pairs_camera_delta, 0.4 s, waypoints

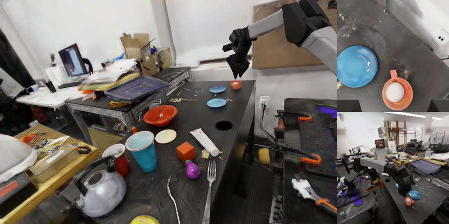R 395 -201 925, 6 49 87, 93 -34 13, 28. Camera 439, -22 -85 -47

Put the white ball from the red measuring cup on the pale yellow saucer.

position x=+2 y=-3 z=+2 rotation rx=+0.1 ry=+0.7 rz=+1.3
